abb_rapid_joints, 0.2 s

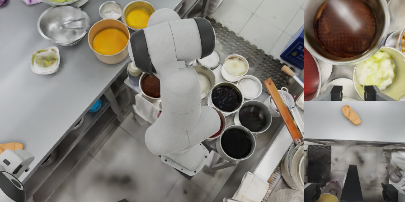R joints 1 -39 0 -159 -1 120 44, -326 -233 357, 0 1 -100, -4 100 1, 78. L joints -30 18 -10 -160 58 177 -101, -196 498 80, 0 1 -100, -74 67 1, 26. Camera 31 27 1306, -18 23 -96, 78 62 0
T_ROB_R: MoveAbsJ [1.0,-38.9,-0.2,-159.4,-1.0,120.1,44.2], vmax, fine, tool0;
T_ROB_R: g_MoveTo 78.0;
T_ROB_L: MoveAbsJ [-29.9,18.2,-10.2,-159.8,58.1,176.7,-100.7], vmax, fine, tool0;
T_ROB_L: g_MoveTo 25.7;

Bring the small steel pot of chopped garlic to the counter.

T_ROB_L: MoveAbsJ [-44.5,27.8,4.2,-153.1,70.5,182.1,-114.3], vmax, fine, tool0;
T_ROB_L: g_MoveTo 26.6;
